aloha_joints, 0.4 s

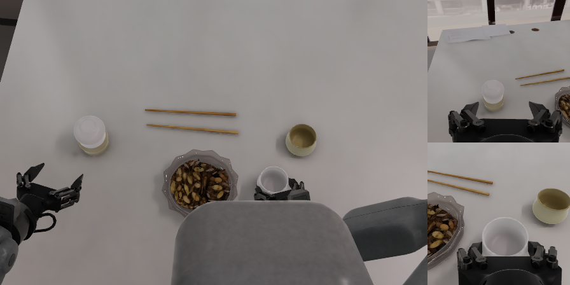R joints 13 44 -105 112 96 20 48, 455 -140 42, 68 18 -71, 26 -97 0, 75. L joints 104 -36 -56 -127 -51 34 2, 416 325 227, 78 -23 -58, -29 -96 -1, 89. Camera -45 6 1373, 42 0 -91, -1 -100 0
[1.819, -0.635, -0.980, -2.208, -0.889, 0.595, 0.031, 1.00, 0.232, 0.768, -1.826, 1.953, 1.671, 0.352, 0.845, 0.84]

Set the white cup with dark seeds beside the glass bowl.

[1.819, -0.635, -0.980, -2.208, -0.889, 0.595, 0.031, 1.00, 0.215, 0.780, -1.826, 1.933, 1.666, 0.364, 0.840, 0.39]
